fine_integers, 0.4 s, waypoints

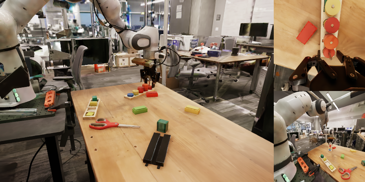R 685 101 36, -1 0 -100, -53 85 1, 51. Camera 329 -934 389, 24 91 -34, 97 -26 0
68485,10077,3639,8607,-30147,-97,5052

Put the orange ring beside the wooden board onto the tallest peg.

67913,10012,6685,8530,-30184,-57,6549
